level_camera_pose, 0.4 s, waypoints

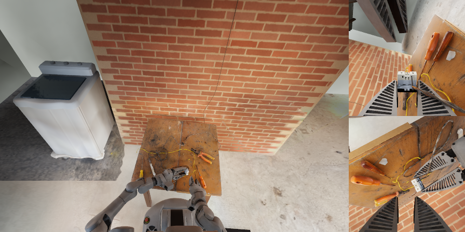R 154 1147 516, -3 55 83, -83 -47 28, 33. L 98 1194 600, 86 25 44, -10 93 -34, 39. Camera 1293, 1 71 70, 100 -2 0
R538787379497555583417453528033 L524799400586525544490593466039

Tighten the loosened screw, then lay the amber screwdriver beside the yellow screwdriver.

R546795371488549586459418541034 L524799400586525543490593465029
